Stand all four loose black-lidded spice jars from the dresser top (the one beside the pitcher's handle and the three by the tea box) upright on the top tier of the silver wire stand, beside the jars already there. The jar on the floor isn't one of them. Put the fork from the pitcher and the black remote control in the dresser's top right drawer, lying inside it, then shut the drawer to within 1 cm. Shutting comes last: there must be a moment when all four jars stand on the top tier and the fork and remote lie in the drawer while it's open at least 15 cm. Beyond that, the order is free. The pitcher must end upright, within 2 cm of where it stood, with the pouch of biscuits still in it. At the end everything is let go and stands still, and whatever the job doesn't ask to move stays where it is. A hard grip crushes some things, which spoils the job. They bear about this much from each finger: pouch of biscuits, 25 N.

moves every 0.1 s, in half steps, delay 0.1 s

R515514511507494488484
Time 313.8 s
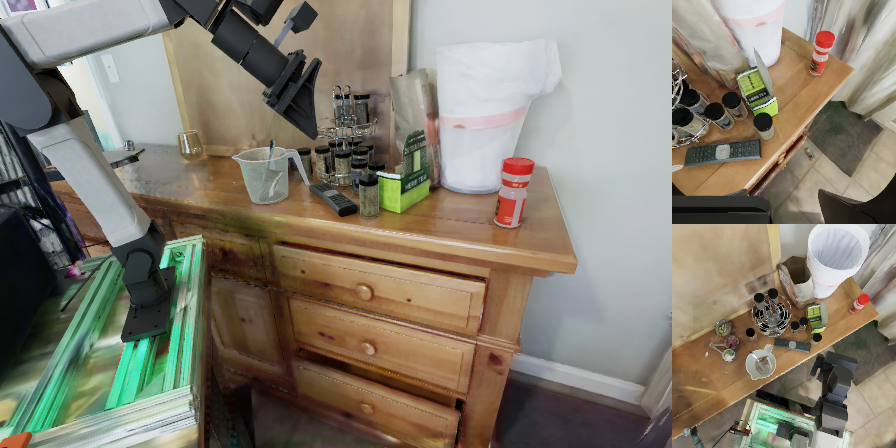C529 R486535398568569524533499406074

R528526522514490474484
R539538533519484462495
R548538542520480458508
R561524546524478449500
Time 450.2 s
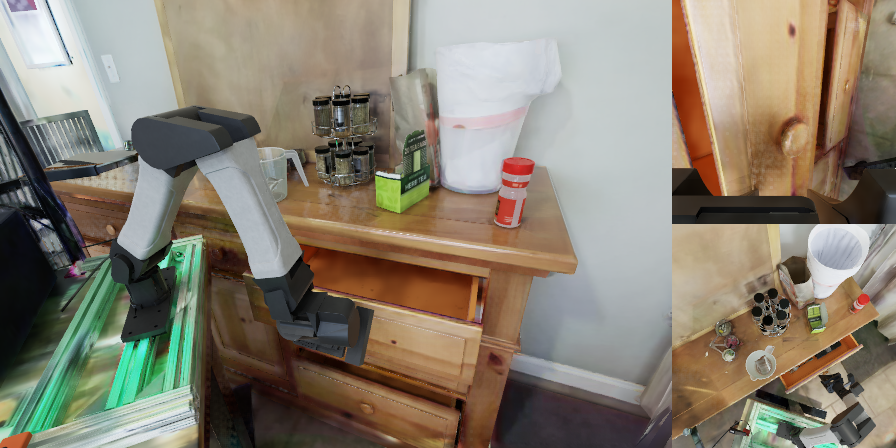C529 R484629382530569565472572436050

R534500562497508505500
R536500567497508505500
R535500572497508505500
R530500562499508504500
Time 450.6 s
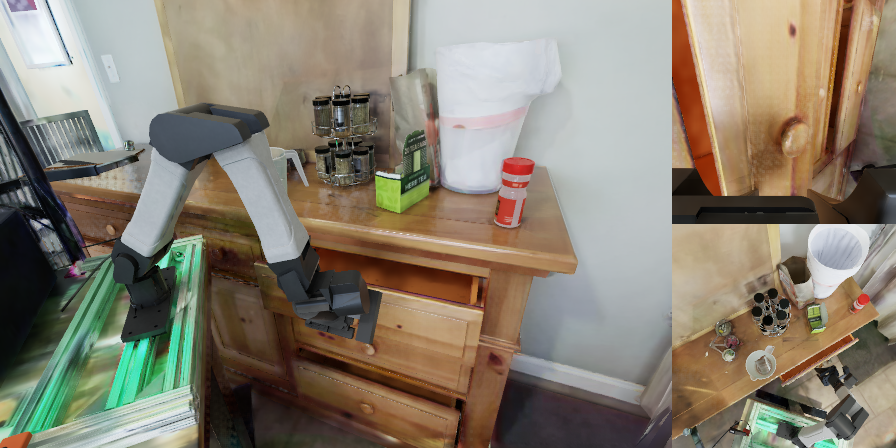C529 R488629391530570565472571436050

R528500563499504504500
R525502560499504504500
R521502557501502506500
R516502547503502505500
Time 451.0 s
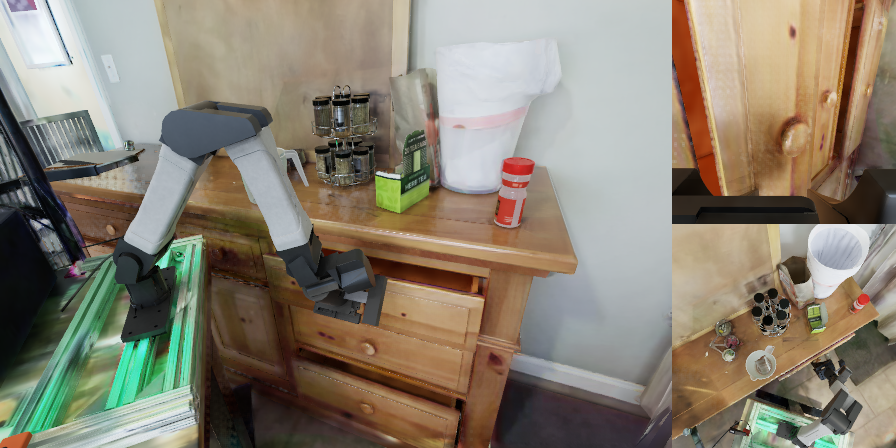C529 R492629400531572563473570434050

R513502544504502507500
R510504539506502507500
R510504539506500507500
R509504537505500505500
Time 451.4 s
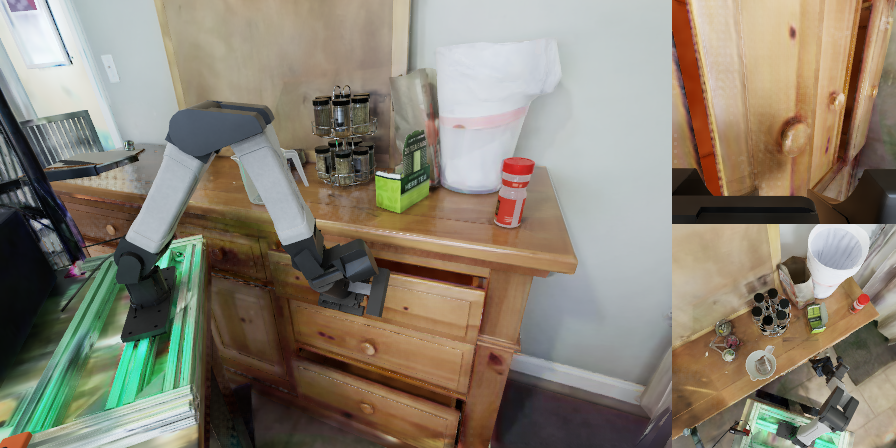C529 R494629404531572563472570434050

R509504535503500505500
R506504533503500505500
R506504533503500505500
R507504535503498505500
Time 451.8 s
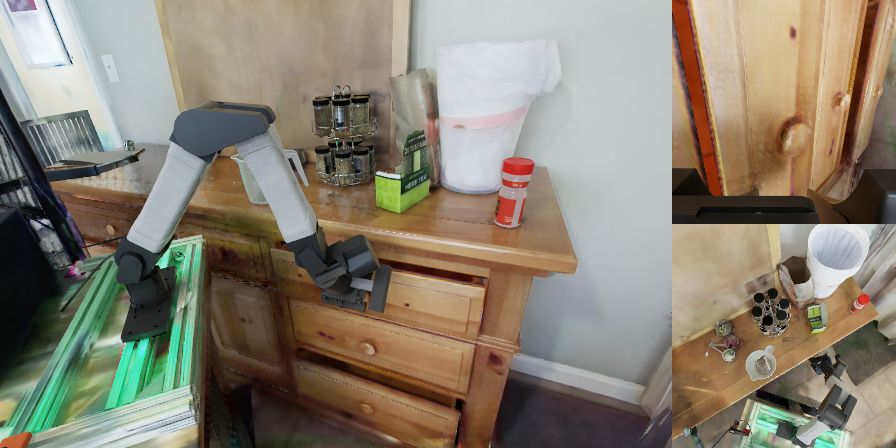C529 R495629406531572562472570434050

R505504530505498505500
R502504526506500507500
R499504521504500507500
R498504517504500507500
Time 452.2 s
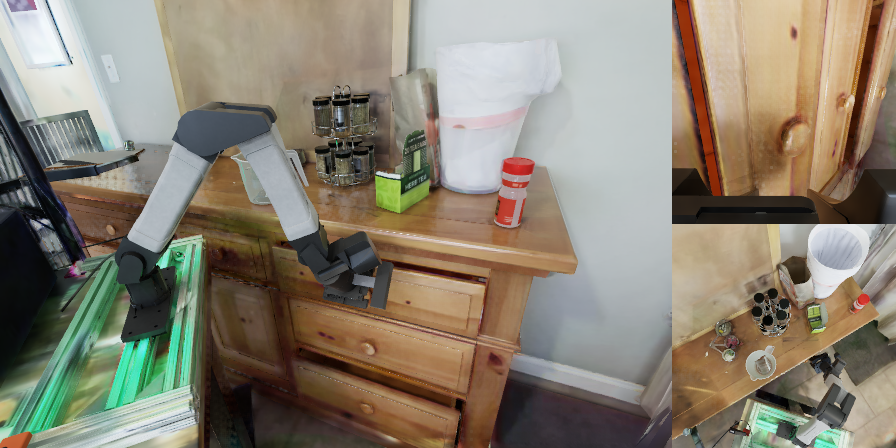C529 R496629408531572563473570434050

R498504517503500505500
R500504516503500505500
R500504515503500505500
R497504511
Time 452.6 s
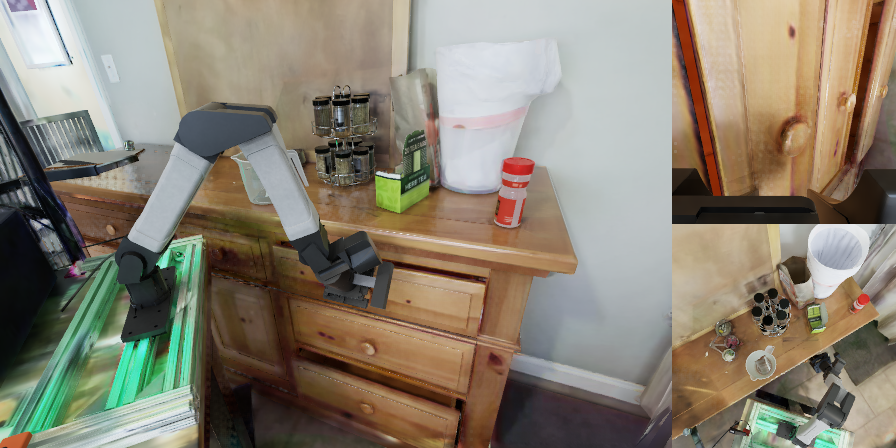C529 R496629409530571563472570434050

R495504505
R494504501
R494504501
R494504501
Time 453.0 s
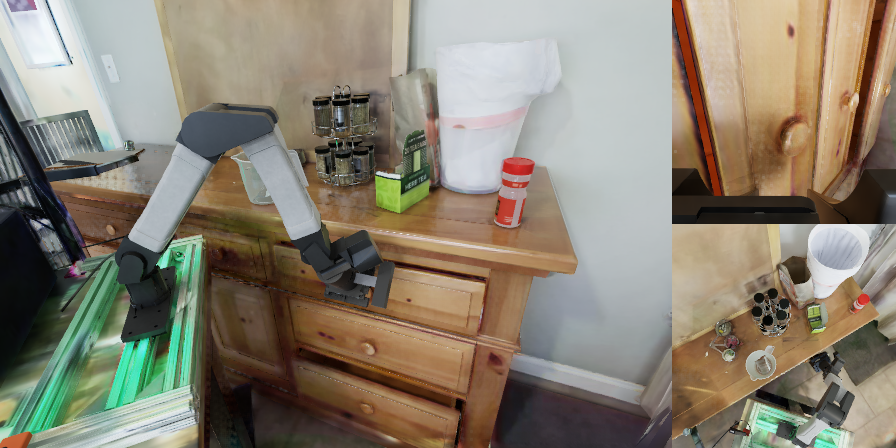C529 R496629410530571563471570435050

R494504501
R494504501
R494504501
R494504501
R494504501
R494504501
R481496480501496504524
R467488459503496503524
R461460442505496503516
R462434431
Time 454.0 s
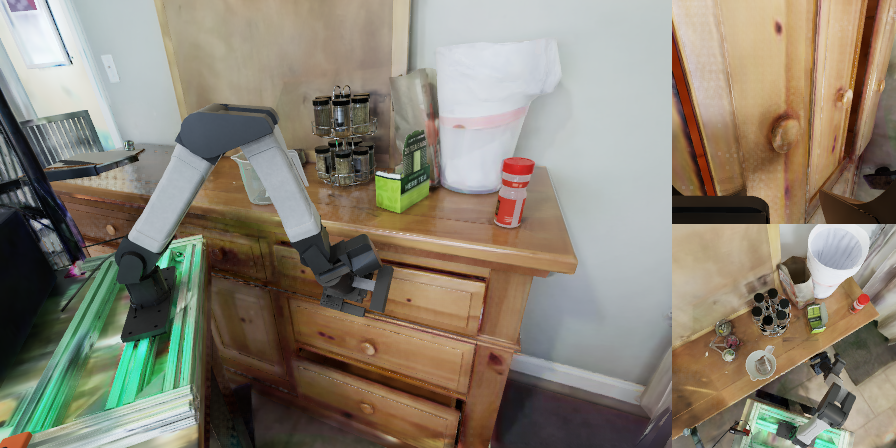C529 R493630408526572564469570435075

R469408419501500496500
R478392415499500490500
R478422439498498492500
R475458465
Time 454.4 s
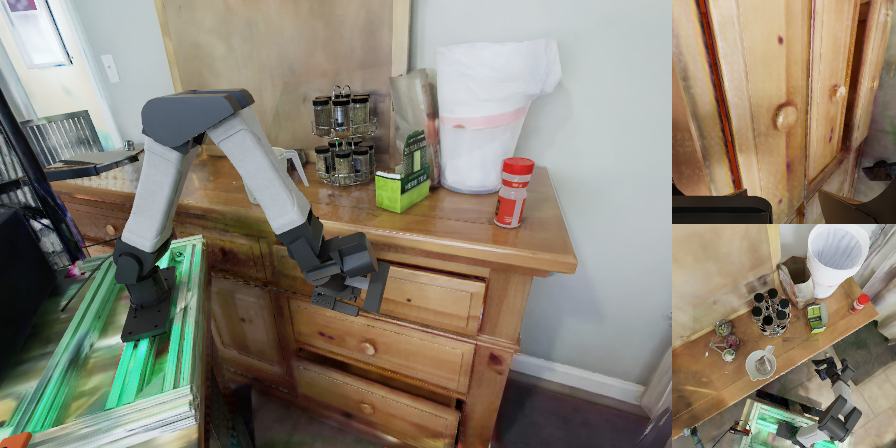C529 R492616396531570565470572437074

R473488484
R477494489
R485492489
R489492488
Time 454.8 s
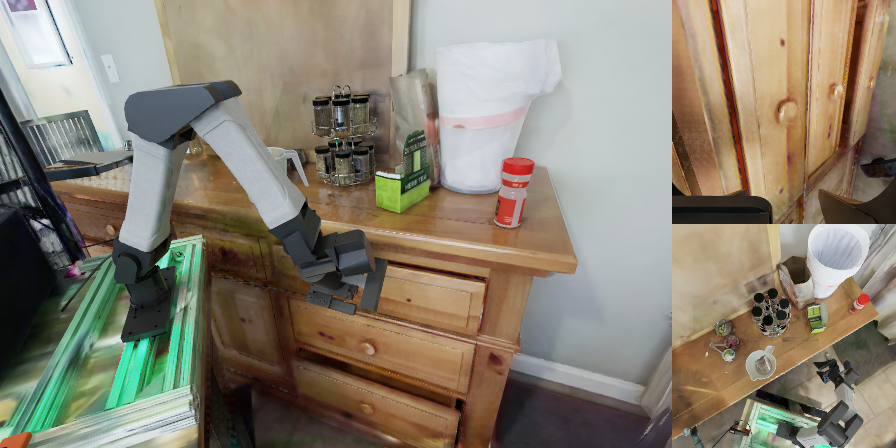C529 R490615395528571565469571436074

R491492490
R494492493
R500492494
R505494495
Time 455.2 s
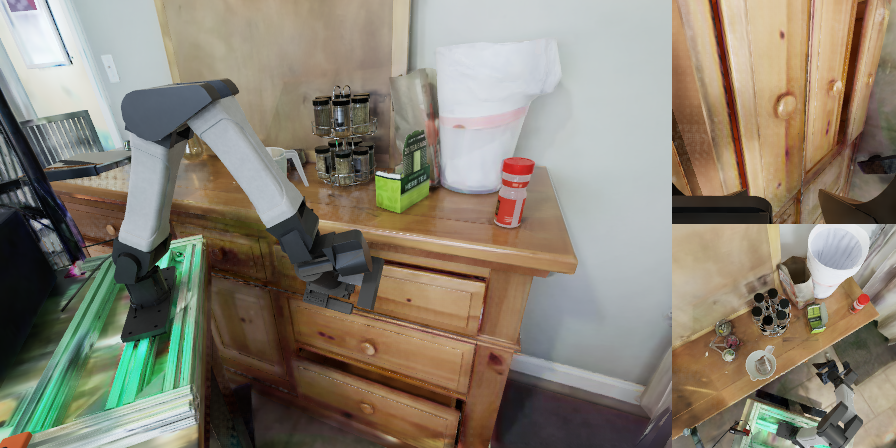C529 R488614395527571565471571435074

R503498495
hold
hold
hold
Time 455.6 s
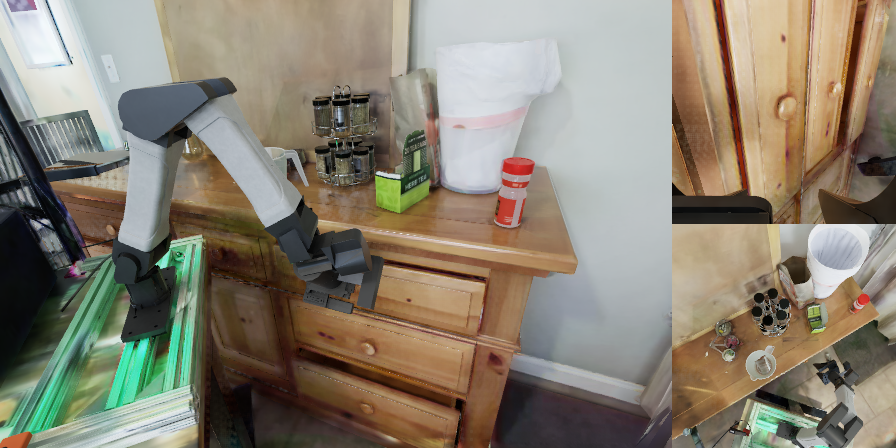C529 R488614395528571565471571435074

hold
hold
hold
hold
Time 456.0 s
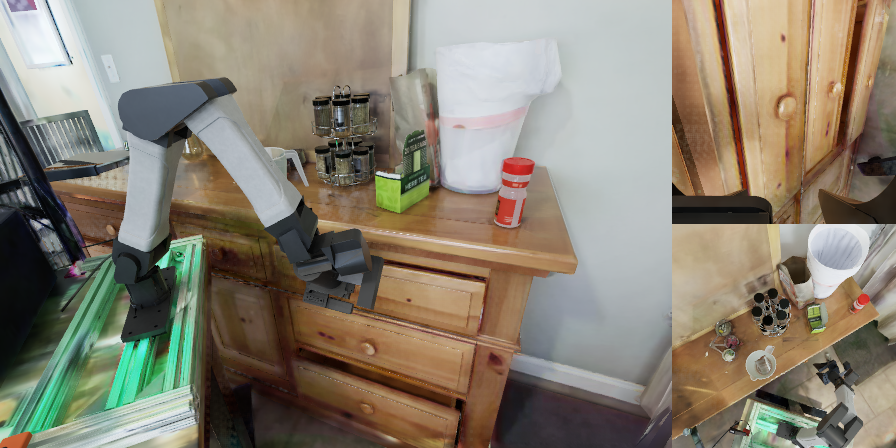C529 R488614395528571565471571435074

hold
hold
hold
hold
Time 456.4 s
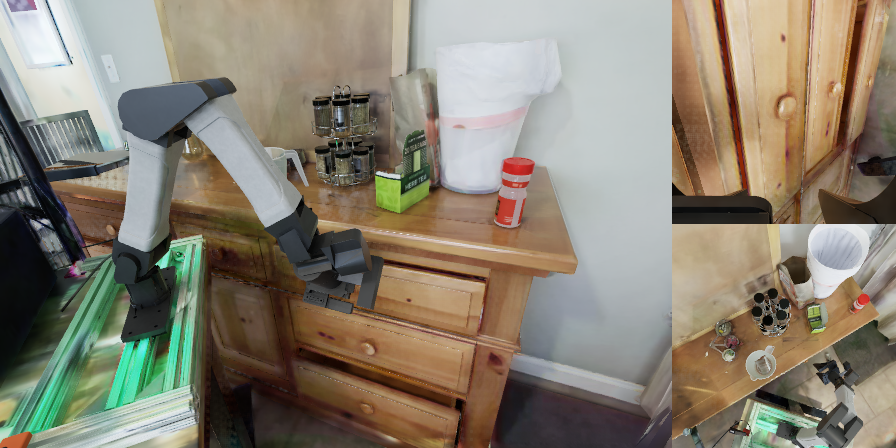C529 R488614395528571565471571435074

hold
hold
hold
hold
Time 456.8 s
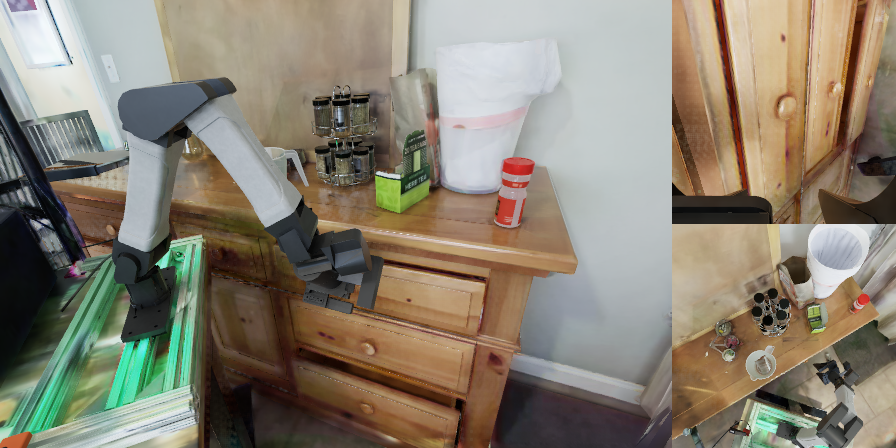C529 R488614395528571565471571435074

done
